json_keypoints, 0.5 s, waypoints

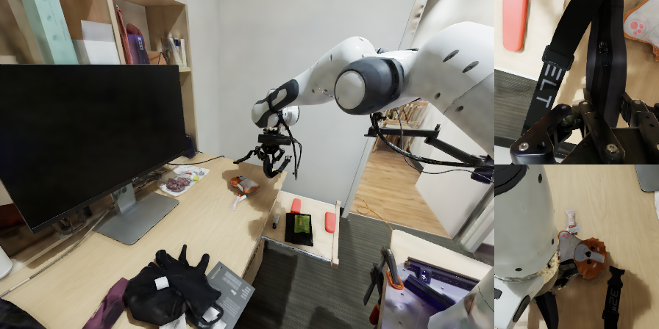R 656 -386 96, 0 2 -100, 86 52 1, 33. Camera 250 384 551, 50 -73 -47, -81 -59 5
{"arm": {"points": [656.0, -388.0, 215.8, 633.3, -400.0, 95.6, 678.8, -372.4, 96.0]}}

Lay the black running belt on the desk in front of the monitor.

{"arm": {"points": [657.4, -388.4, 214.9, 648.0, -393.1, 94.9, 665.5, -382.5, 94.8]}}
